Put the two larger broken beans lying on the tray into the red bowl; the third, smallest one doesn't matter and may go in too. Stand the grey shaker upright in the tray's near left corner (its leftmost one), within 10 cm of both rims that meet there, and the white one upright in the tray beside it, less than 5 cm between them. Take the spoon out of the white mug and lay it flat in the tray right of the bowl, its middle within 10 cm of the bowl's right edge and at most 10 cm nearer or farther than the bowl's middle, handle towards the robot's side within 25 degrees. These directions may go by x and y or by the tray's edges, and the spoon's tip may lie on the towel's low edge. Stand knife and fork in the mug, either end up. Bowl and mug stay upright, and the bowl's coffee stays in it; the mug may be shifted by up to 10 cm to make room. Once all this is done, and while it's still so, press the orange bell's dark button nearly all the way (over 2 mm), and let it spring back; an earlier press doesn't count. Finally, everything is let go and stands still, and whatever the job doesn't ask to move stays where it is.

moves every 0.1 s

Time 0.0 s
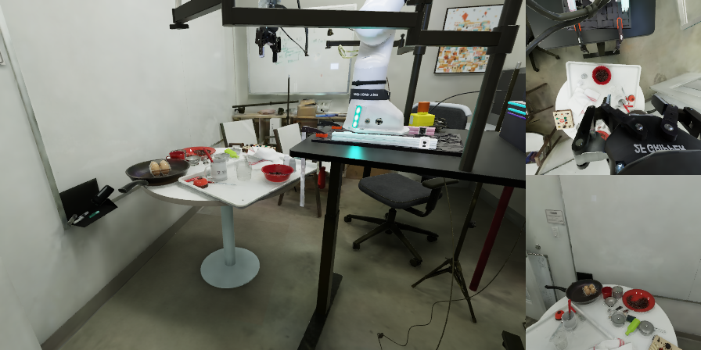C521 R507487532497598482439484422084e603382482

R497512495501500500460
R494524491501500500460
R488548482502501500460
R484567475503502500460
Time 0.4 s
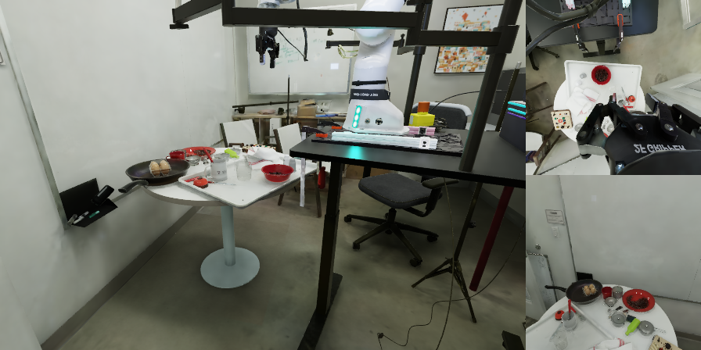C521 R506494530497599483440485422058e600382483

R481581469503502499464
R480588466503503499474
R479589466503503499483
R478589467503503499492
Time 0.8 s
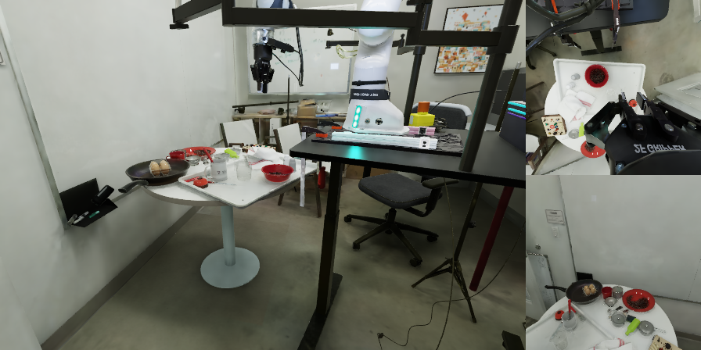C521 R500519520498599487439489421027e585383489

R478588468503503499500
R477588468503504499500
R477589468503504500500
R476590468502504500500
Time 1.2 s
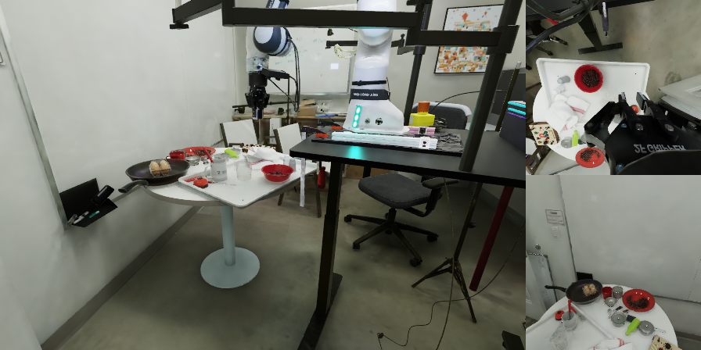C521 R495544511499600492438492422027e563390495

R474591469502503499500
R472592469503503499500
R471593470503503499500
R471594472504503499500
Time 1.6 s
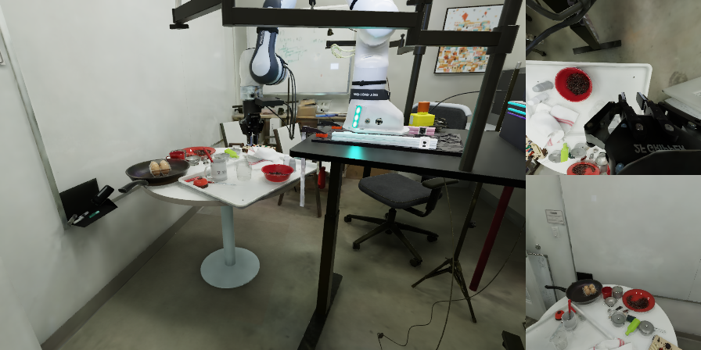C521 R490568500499600494437495423027e539406497

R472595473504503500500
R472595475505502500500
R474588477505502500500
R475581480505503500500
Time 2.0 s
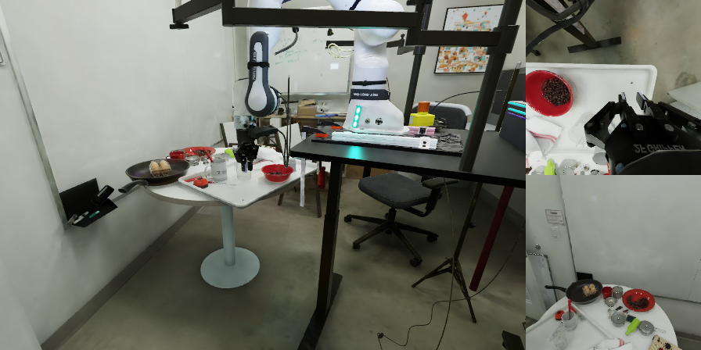C521 R484594491501600497437498423027e522427491

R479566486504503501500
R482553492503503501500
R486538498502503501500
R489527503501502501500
